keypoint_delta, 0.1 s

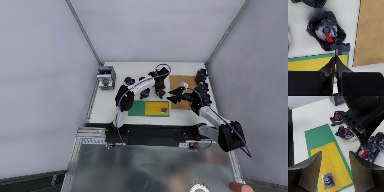R 162 768 414, -93 7 37, 38 13 92, 52. L 115 838 517, 23 88 41, 97 -24 -4, 2. Camera 966, -3 88 47, 100 3 0

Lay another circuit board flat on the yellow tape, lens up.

R472497509501513499495490493 L426457469521511442531511448
